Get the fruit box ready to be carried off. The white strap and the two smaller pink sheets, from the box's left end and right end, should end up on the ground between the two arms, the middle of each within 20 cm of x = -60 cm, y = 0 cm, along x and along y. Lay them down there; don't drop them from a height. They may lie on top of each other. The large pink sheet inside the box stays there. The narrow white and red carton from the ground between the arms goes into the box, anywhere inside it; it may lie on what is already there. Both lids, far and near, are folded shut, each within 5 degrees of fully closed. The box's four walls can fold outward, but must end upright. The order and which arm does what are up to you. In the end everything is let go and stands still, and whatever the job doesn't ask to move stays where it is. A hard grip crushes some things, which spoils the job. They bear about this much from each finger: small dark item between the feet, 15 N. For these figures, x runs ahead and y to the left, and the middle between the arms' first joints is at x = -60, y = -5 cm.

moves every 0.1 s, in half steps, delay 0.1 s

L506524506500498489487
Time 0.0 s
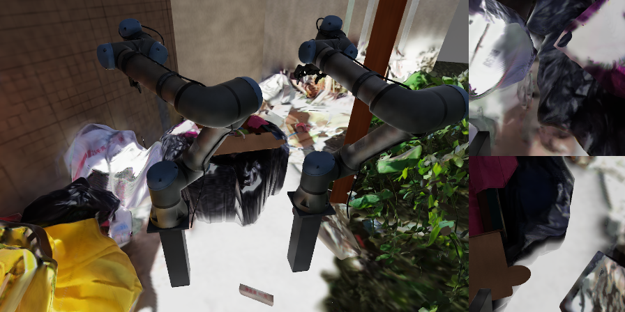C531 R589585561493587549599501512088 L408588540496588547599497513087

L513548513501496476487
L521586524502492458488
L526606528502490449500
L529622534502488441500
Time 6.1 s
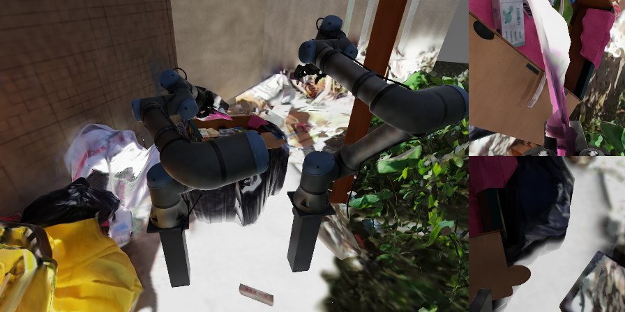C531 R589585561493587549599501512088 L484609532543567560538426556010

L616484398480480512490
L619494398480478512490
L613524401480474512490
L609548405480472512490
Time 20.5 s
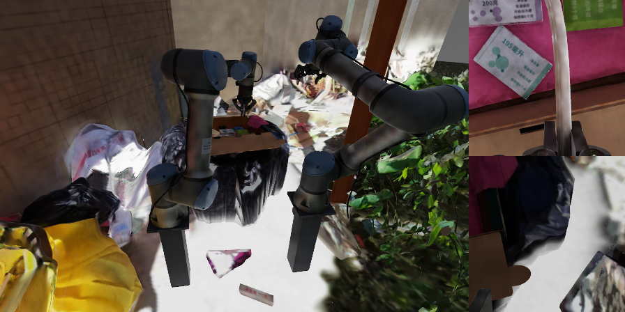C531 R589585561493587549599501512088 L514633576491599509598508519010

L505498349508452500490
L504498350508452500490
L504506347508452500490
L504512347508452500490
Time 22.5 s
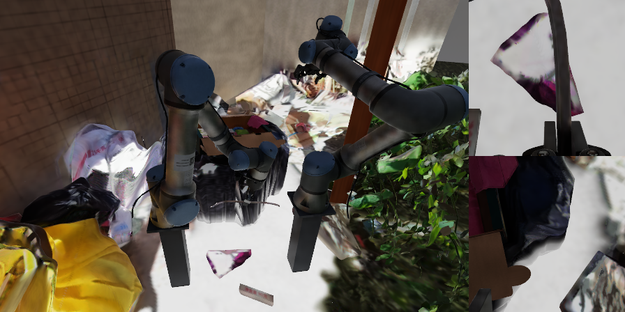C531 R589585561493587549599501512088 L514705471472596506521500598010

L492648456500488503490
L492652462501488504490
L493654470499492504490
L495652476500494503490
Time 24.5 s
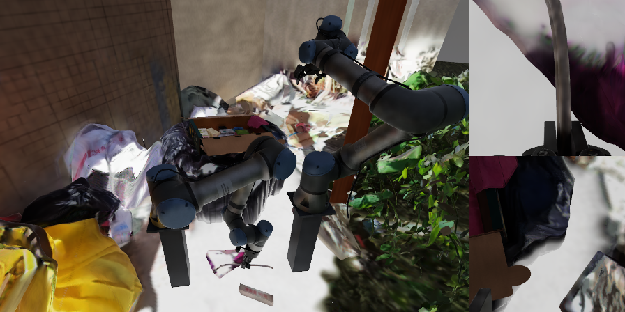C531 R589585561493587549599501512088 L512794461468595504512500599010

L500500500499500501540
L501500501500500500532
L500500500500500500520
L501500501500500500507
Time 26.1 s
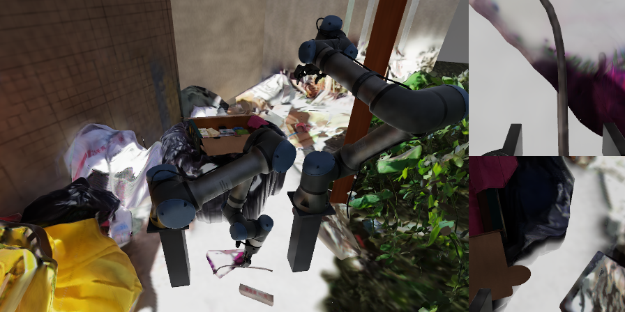C531 R589585561493587549599501512088 L512781460469595504514500599052

L539414423493514482500
L554438390490520476500
L559452379488522475500
L561466375487524473500
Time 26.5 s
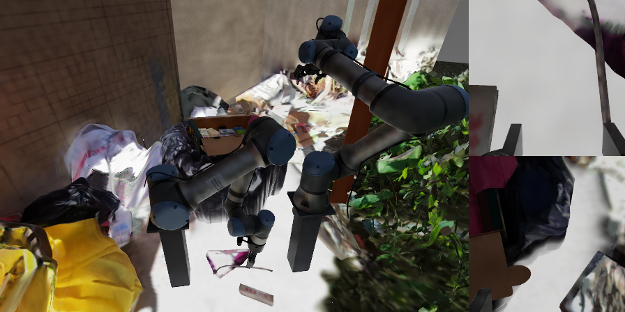C531 R589585561493587549599501512088 L521768442482598501525504597052

L555466381490522473500
L543474408491518480500
L532480430493512485500
L517490469496506493500
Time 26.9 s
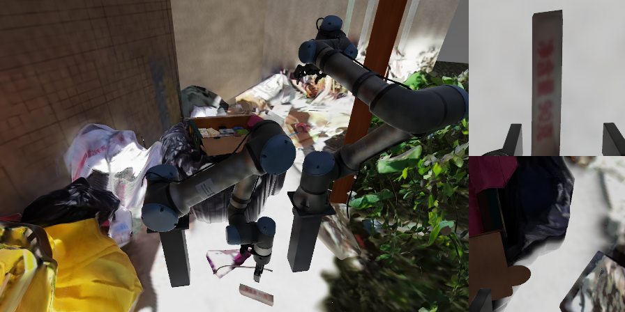C531 R589585561493587549599501512088 L529763425495600496537505593052

L510496487
hold
hold
hold
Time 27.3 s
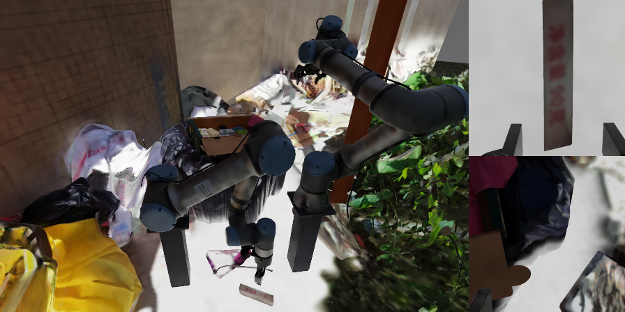C531 R589585561493587549599501512088 L530762423497600496538505593052

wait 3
L496524499
L492548500
L483580500501500499500
L480592503
L482594502
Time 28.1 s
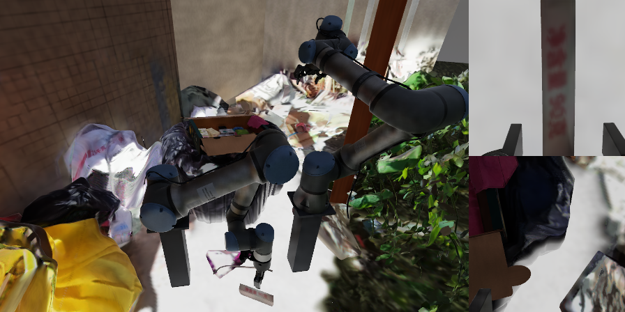C531 R589585561493587549599501512088 L528774423498600496538504593052

L484584502
L490572502
L493566501499500499500
L497556500
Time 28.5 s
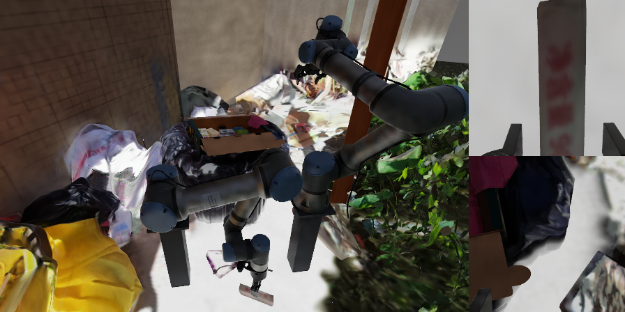C531 R589585561493587549599501512088 L527788423498600496538504593052

L496550499
L497530500
L497514500
hold
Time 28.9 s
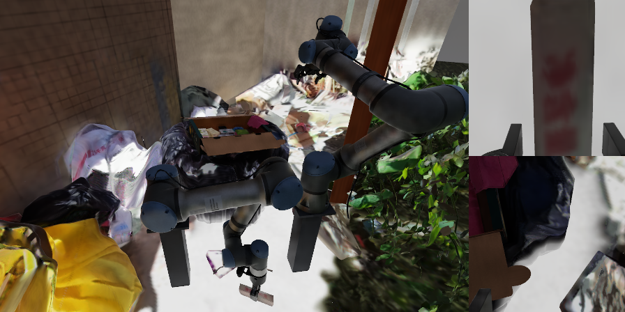C531 R589585561493587549599501512088 L527794423499600496538505592052

hold
hold
L497502500500500500481
L499500499500500500481
L500500500500500500481
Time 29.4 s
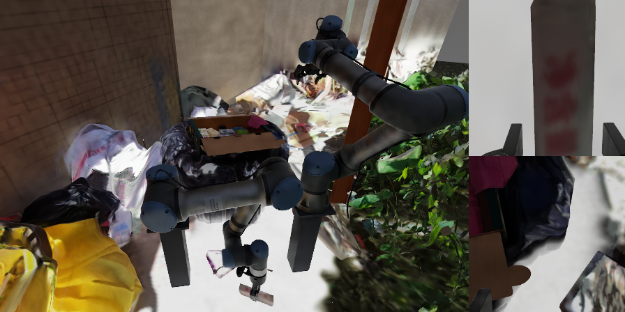C531 R589585561493587549599501512088 L526795423499600496538504592037

hold
hold
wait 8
L500466500
L500432500
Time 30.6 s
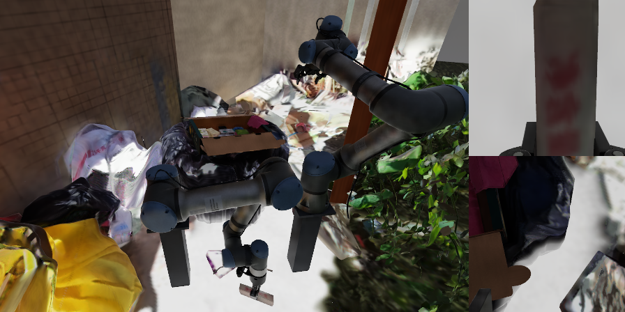C531 R589585561493587549599501512088 L527793423499600496538505592033

L499386499
L499366499
L499380499
L500410500
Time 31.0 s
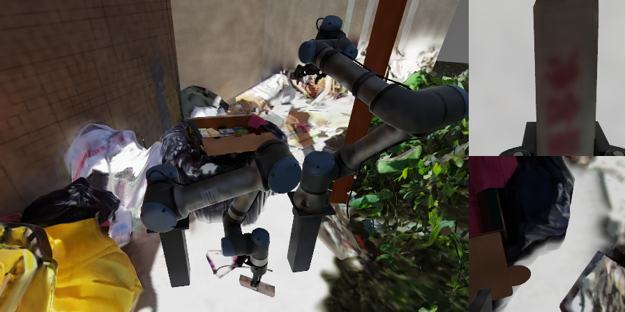C531 R589585561493587549599501512088 L527771423499600496538504592033

L499458499
L499482499
hold
hold
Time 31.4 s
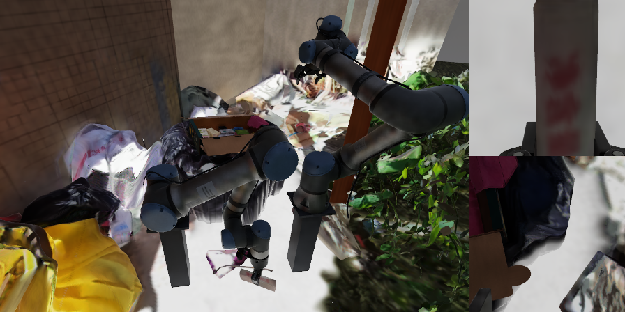C531 R589585561493587549599501512088 L527766423499600496538504592033

L497472511501508501500
L497444525501514501500
L501400545501524499500
L501380554501530499500
L501362562503534497500
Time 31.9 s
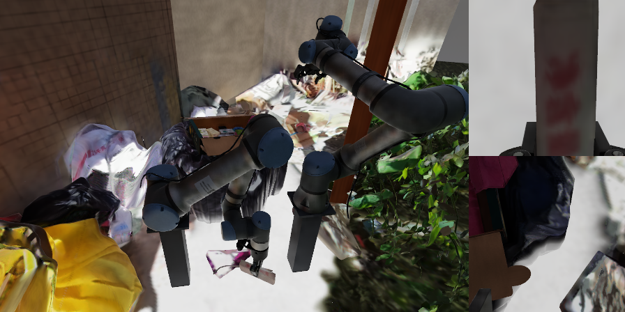C531 R589585561493587549599501512088 L526751430498600496550504587033

L502362564503536497500
L501360565501534499500
L502360564501536499500
L501360565501534499500
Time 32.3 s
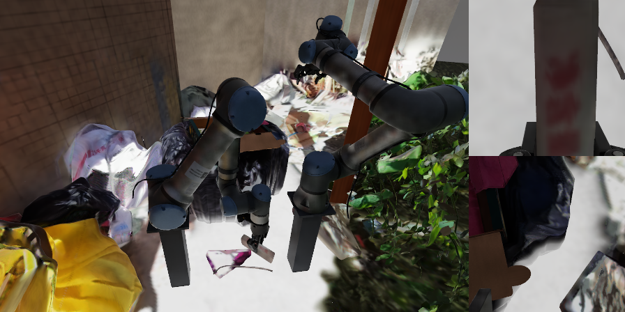C531 R589585561493587549599501512088 L526725441498600498568503573033

L501364568503532497500
L501366574503530500500
L499368578503528500500
L502370583503526500500
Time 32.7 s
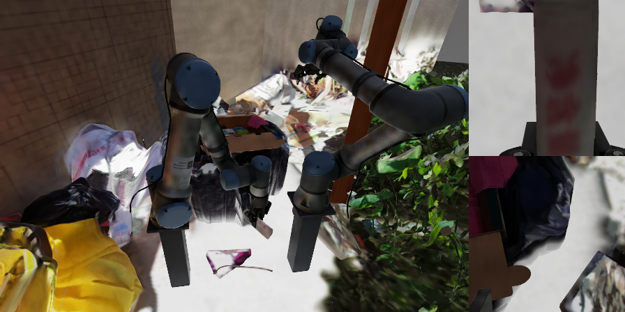C531 R589585561493587549599501512088 L526700454498600499581502558033

L500372586504522499500
L500374592506520500500
L500376595506518500500
L500382600504516501500
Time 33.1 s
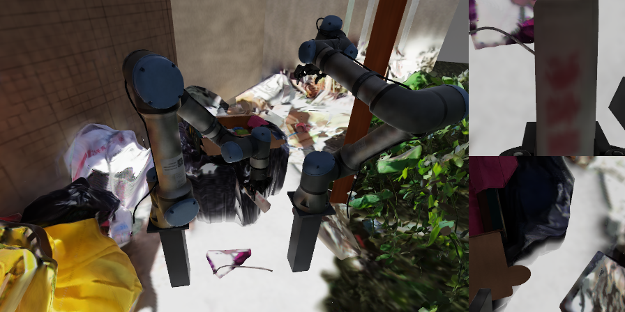C531 R589585561493587549599501512088 L526677471498600502588500547033

L498386602504512501500
L497390609504510501500
L497394612504508501500
L497404620503508503500
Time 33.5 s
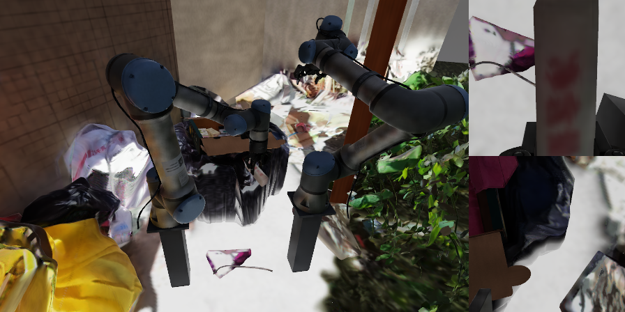C531 R589585561493587549599501512088 L526657490498600505592500540033

L497412623503508503500
L496424633503506503500
L497432637501506501500
L497446643
